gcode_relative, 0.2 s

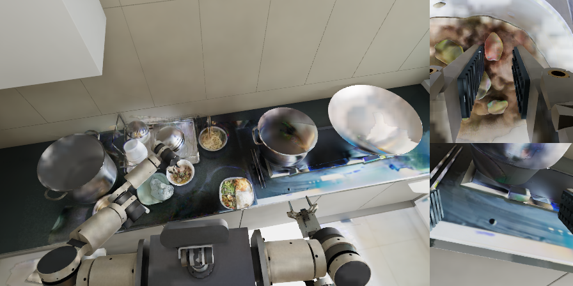R 294 -445 125, 94 2 -34, 12 -95 28, 76. L 543 136 55, 13 -13 -98, 90 -39 18, 21. Camera -105 -50 1325, 53 -2 -85, -8 -100 -2

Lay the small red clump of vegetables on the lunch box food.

T2 G91 G1 X0.5 Y-1.2 Z-9.7 A0.0 B0.0 C0.0 S19.8
